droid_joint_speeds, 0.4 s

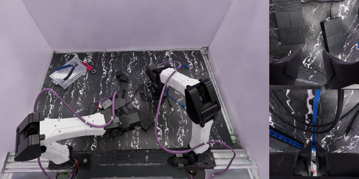R joints 26 112 83 -63 -3 18, 277 -145 45, -6 2 -100, 16 -99 -3, 7. L joints -72 87 64 -60 -34 -108, 151 42 98, 55 7 -83, 53 -80 28, 48. Camera -117 -14 843, 53 -1 -84, -2 -100 0

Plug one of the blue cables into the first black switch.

[-0.10, 0.17, 0.22, -0.20, -0.19, 0.54, 1.00, 0.18, -0.21, -0.56, 1.20, 0.18, 0.27, 0.45]
